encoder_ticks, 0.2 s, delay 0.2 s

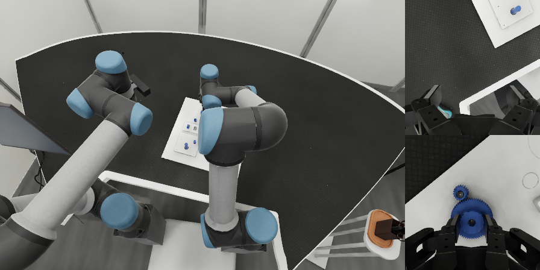R joints -170 -62 102 -130 -90 58, 568 -17 43, 0 0 -100, -74 -67 0, 31. L joints -203 -116 117 -89 -90 17, 326 259 295, -3 2 -100, -64 -77 0, 85. Camera -124 -36 1061, 47 2 -88, 9 -100 2
110,1344,3209,570,1027,2705,31,-261,726,3376,1039,1028,2240,85

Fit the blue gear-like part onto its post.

110,1346,3211,565,1027,2705,4,-261,726,3376,1039,1028,2240,85
